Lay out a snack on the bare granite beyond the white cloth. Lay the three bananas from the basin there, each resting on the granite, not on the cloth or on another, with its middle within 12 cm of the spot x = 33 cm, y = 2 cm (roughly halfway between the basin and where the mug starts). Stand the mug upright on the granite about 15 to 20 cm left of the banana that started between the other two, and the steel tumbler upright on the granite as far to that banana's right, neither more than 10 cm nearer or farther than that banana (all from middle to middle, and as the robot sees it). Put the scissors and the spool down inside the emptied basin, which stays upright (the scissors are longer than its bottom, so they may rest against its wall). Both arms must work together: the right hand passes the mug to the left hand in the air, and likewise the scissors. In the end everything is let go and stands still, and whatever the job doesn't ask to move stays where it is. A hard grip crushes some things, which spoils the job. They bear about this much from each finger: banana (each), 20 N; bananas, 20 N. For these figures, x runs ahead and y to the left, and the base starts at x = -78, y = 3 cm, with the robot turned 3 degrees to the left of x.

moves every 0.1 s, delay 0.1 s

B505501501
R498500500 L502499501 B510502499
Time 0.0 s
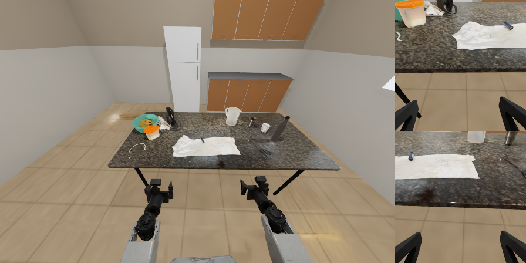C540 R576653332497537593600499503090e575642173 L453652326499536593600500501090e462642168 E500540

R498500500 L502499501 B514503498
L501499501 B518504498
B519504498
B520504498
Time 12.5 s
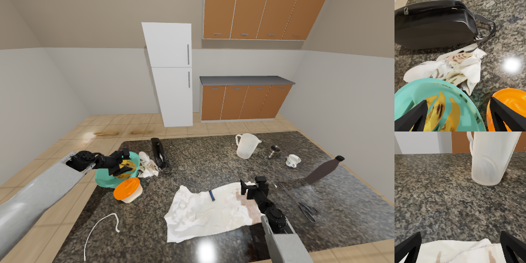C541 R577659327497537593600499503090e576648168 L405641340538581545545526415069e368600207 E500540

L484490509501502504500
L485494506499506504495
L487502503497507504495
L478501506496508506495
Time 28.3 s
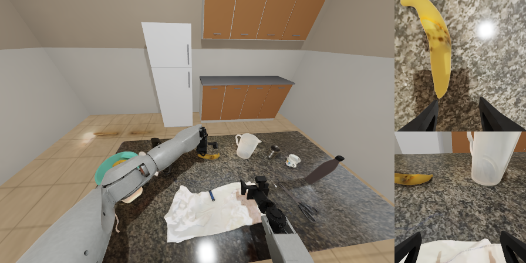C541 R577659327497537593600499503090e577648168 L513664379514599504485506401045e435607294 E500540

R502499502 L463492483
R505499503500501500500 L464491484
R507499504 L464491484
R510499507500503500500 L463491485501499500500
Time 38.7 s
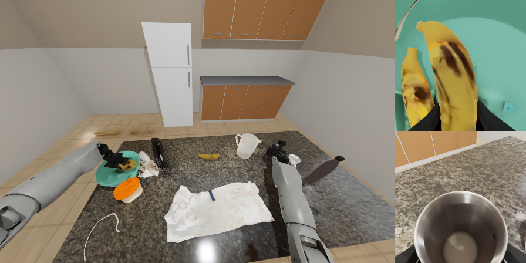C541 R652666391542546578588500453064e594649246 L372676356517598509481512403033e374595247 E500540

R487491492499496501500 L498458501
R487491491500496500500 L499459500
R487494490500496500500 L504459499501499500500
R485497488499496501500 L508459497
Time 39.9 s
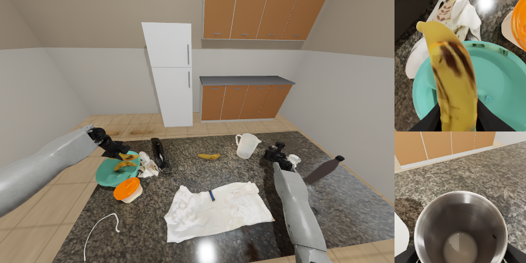C541 R636659380530546584594500467064e594653230 L391643351517598511483514402033e366583238 E500540

R485500489499496500500 L533499488500499501500
R488499489499497500500 L532497490
R485500490499496500500 L533497491
R483500491499496500500 L535498492
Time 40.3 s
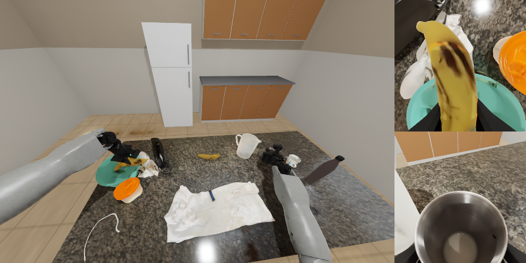C541 R630660376526546585596499471064e596653225 L405645346516598510484512402033e366584237 E500540

R483501491499496500500 L535500492501500500500
R482501492499496501500 L537501494
R482501492499496501500 L540501496500500499500
R482502493499496501500e507499488 L539500497
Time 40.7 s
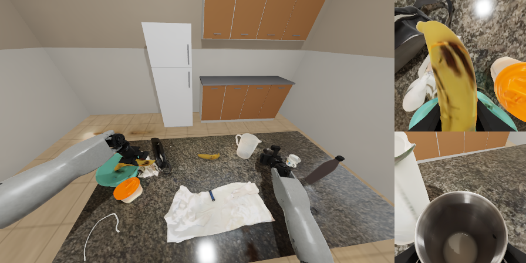C541 R624659373521546586597499476064e596654221 L417645343515598511485513402033e367586238 E500540

R481502494499496500500e508498489 L540500499
R484500494500496499500 L540500501501500500500e514520514
R487499494500497499500 L539498503e515520515
R485500495500496500500 L541500504
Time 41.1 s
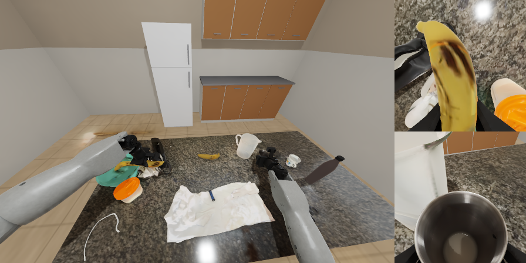C541 R616661371516547587598500482064e598654217 L431646344514598511486513402033e371592243 E500540

R482499496500496500500 L540503505500499499500
R482500497500496500500 L539503506
R482500497500496500500 L540499509
R482500497500496500500 L538497512
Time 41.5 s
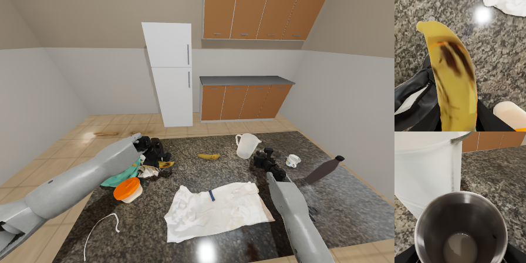C541 R610661369512547587599500487064e598654215 L446649344515598510487512402033e377599249 E500540

R483499497500496500500e506498495 L537499512
R483499498500497500500e508498496 L538501511
R484499499500497499500 L538502512501499500500
R485498499501497499500 L538502511
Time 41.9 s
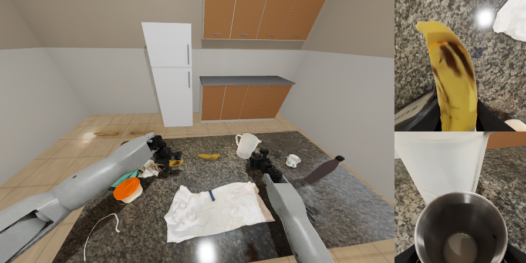C541 R604662368507548587600500491064e599653213 L458650348515598511487513402033e384603256 E500540

R482498499501496500500 L538502512
R482498499501496500500 L538503512
R483499500501496500500 L536504513500499499500
R483498500501496500500 L537504512
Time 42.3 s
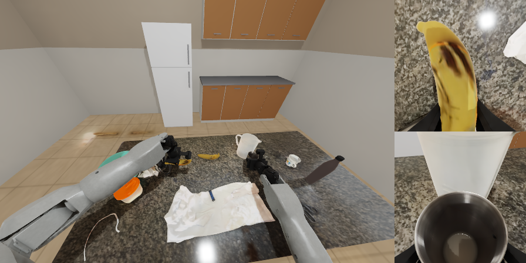C541 R596662368503548588600500497064e599653213 L473654352515598511488513402033e394608265 E500540

R483499500500496500500 L537505513e526505521
R483499500500496500500 L536505512
R483499500500496500500 L536503515502499499500
R483499499501496499500 L537505514
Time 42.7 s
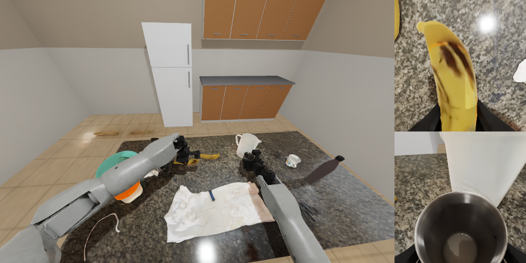C541 R590663367498548588600500502064e600653212 L485658356515598510489512401033e403611272 E500540

R483499499501497499500e506498500 L537506513
R482499500501497500500e506498501 L537506513
R483498500500496500500 L537507513501499500500
R484498500500496500500 L536506513
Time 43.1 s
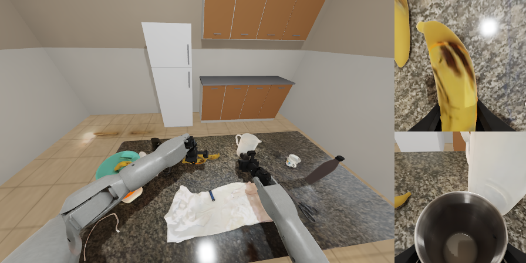C541 R582664366494548588600500507064e601653212 L498663361515598511490512401033e414615278 E500540

R484498501501496500500 L537505513
R482500501501496501500 L538506513
R483501501501496500500 L536506513e538509509
R486505501500497500500 L533512511501499500500e538512504
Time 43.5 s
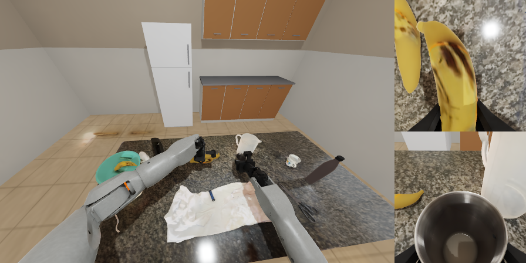C541 R576665366489548587599500512064e601653212 L511667366514598512491513401033e426617282 E500540

R487508501500497500500 L531519508
R490509501501497500500 L528523504
R493505500 L518516501
R497505500500498500500 L510513501
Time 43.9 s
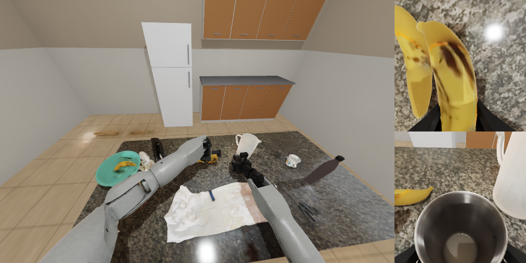C541 R571668366486548587599500516064e601653213 L519673370514598513493514401033e437620284 E500540

R498505500 L506512502
R499505501501498500500 L504512503
R498505501e506498501 L504511502500499499500e511508494
R498504500 L505509500e511509494
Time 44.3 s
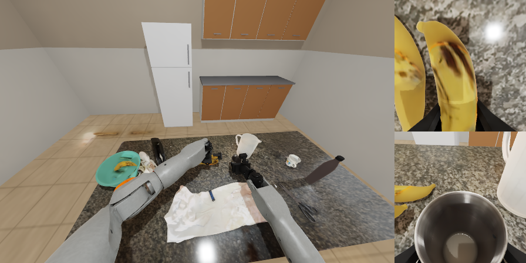C541 R570670366484548586598501518064e601653213 L522679370514598512492513401033e441622283 E500540

R499502500 L506508498
R499501501500499500500 L506507499
R498501501 L505506500
R499501501 L505504501
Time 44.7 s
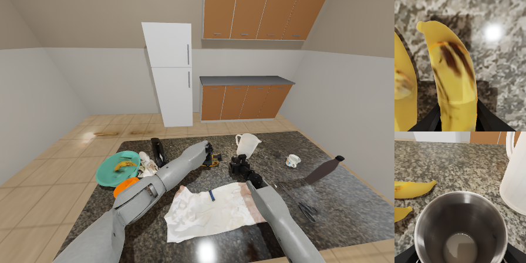C541 R570672365483548586598500519064e603652213 L523684369514598512493513401033e444625281 E500540

R499501501 L503504501
L503501501
L502500501
hold
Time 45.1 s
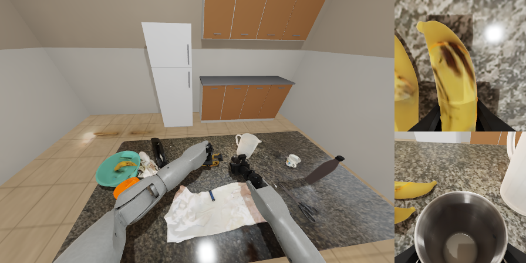C541 R569672366483547586598500520064e603652213 L524684370515598513493514401033e445626281 E500540

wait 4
R500500500500499500527 L500499500500500500514
R500500500500499500526 L500499500500500500513
R501499500500500500517 L500499500500500500509
R502497500
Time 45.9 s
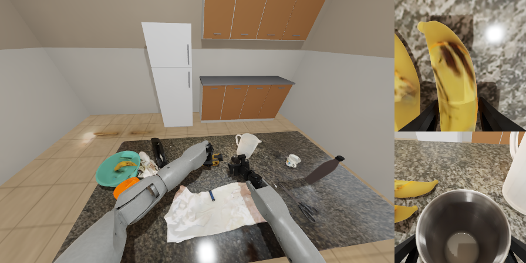C541 R569673366482548586598500521089e603652213 L524684370515598513493514401045e445626281 E500540

R500497500 L500487499
L499476498
R501496496 L494466497
R502494493 L488461499
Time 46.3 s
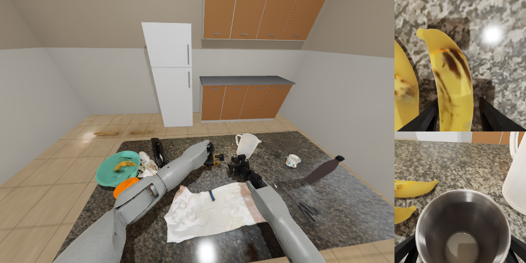C541 R569673366482547586598500521090e603652213 L526680368515598511492513401046e444625282 E500540

R502493491 L483465501e483494501
R504494487 L474473499e478498496
R504492483 L470480494
R504490482 L465488489500500501500
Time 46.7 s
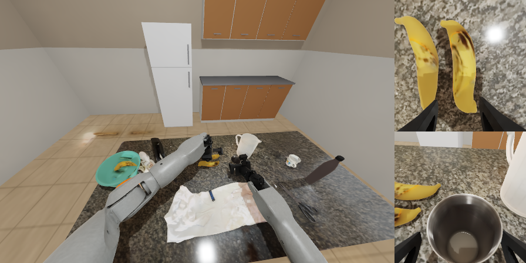C541 R569668363481546587598501521090e604652210 L520665369516598514492516402046e437622282 E500540

R506490480 L461493489
R508490479 L460493489
R508490479 L461494489
R512491481 L462492490
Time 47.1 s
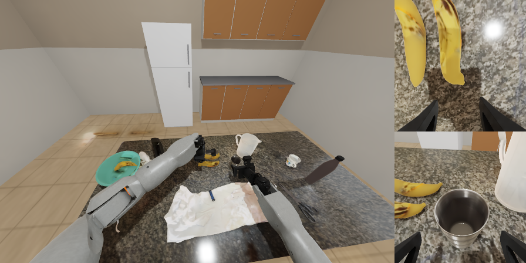C541 R571663356481546587598501521090e607650204 L507662364515598514492515402046e425621278 E500540

R516491483499502499500 L462491489
R519492484499503499500 L462492489
R519495487499504500500 L461493489500500500500
R521497491498506500500 L460493489
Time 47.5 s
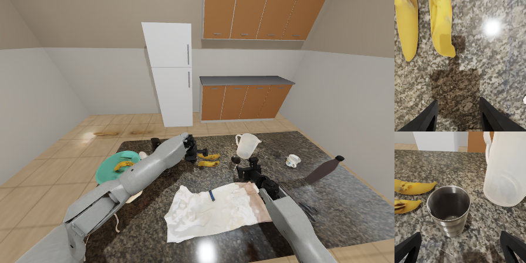C541 R578659351484545588598500518090e609649198 L494658360515598514492515402046e414619273 E500540

R524498493498507499500 L462493488
R523498496499507500500e501498495 L461493489
R523499497499506500500e502498496 L461492488500500501500
R523500498499506500500 L462493489e467484483
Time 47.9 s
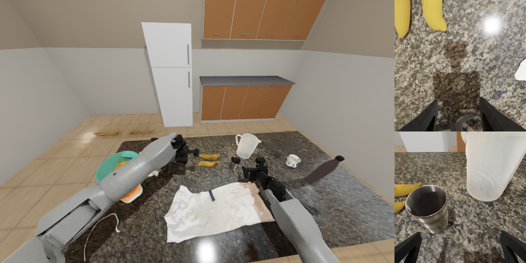C541 R587657349492546588600501509090e609649195 L481654356516598514491516402046e403616266 E500540

R526500500499507499500 L461494489e467482483
R524501500499507500500 L459491492
R522503499499507501500 L461491492501500501500
R525502499499507500500 L461493492
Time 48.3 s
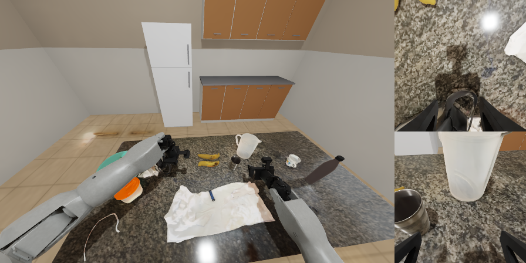C541 R596656350500545589600500500090e609649195 L467651352516598514491516402046e392611260 E500540

R525502500499507500500e502499501 L460496490
R524502500498507500500e503499502 L461497490
R525501501499507500500 L460497491
R527501501499507500500 L460496493
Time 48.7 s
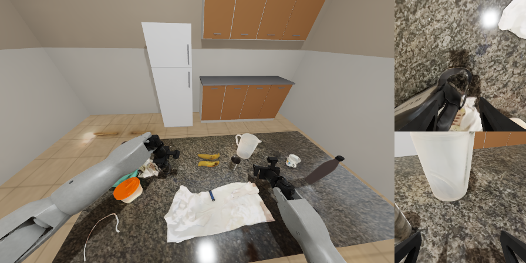C541 R604657350507546588600501491090e608649195 L455648349516598515491516402046e384607253 E500540

R525502501499507500500 L460497493501500501500e476480479
R523502502499507500500 L460499493e477480479
R523502502499507500500 L458498494
R524502502499507500500e502500506 L460501494
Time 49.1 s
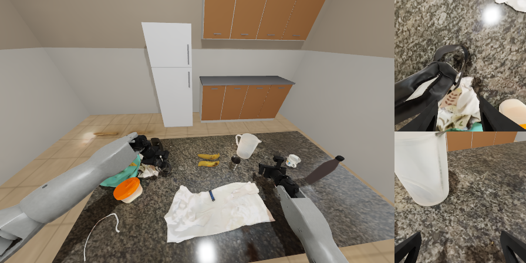C541 R616657351517546587598500481090e607650197 L440646346516597516490518402046e376600245 E500540

R524503502499507500500e503500506 L460501496
R525502503499506500500 L458502498
R526501503500507500500 L459502498
R525500504500507500500 L459503499
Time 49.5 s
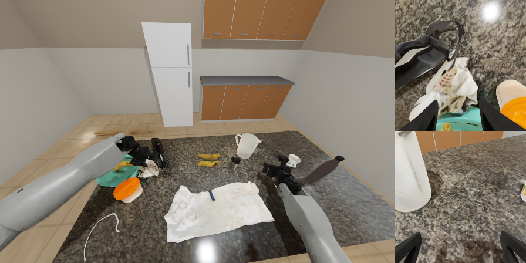C541 R625658353525547585596500472090e607650199 L426646345516597516489518402046e371594238 E500540

R524503504499507500500 L460503501500500500500
R523503504500507501500 L460503502
R524502504500507501500 L459503504
R524502504500507500500e502500510 L460503507
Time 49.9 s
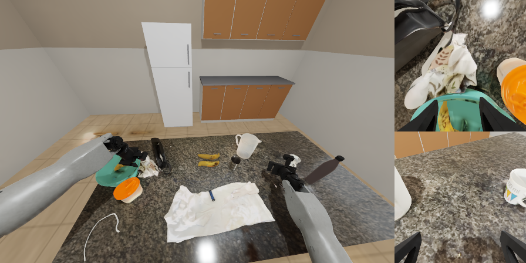C541 R635658354533547582593500463090e606651203 L412647345516597516489518402046e367590234 E500540

R523502504500507500500e504499511 L462503508
R525501505500507500500 L463504510
R527500505500507500500 L464503513501499500500
R525500506501507500500 L465504514
